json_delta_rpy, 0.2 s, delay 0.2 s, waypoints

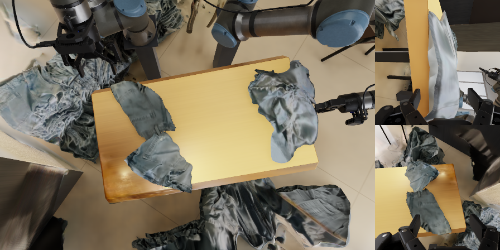R 371 -298 979, 48 -2 -88, -1 -100 2, 88. L 477 465 656, 3 -98 -17, 1 -17 99, 87. Camera 666 -75 1666, -17 2 -98, 11 99 0

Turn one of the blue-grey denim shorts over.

{"left": {"position": {"x": -0.4, "y": -4.2, "z": 5.0}, "rotation": {"roll": -0.1, "pitch": 0.0, "yaw": 0.0}, "grip": 0.12}}
